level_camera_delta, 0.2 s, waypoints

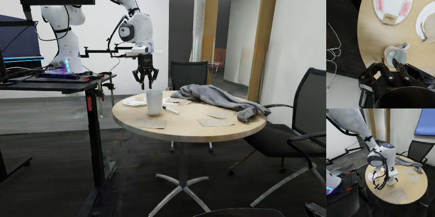R -85 181 965, 2 100 3, 88 -3 47, 37. Camera 332, 0 29 96, 100 0 0

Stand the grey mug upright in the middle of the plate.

R503523498499500500501
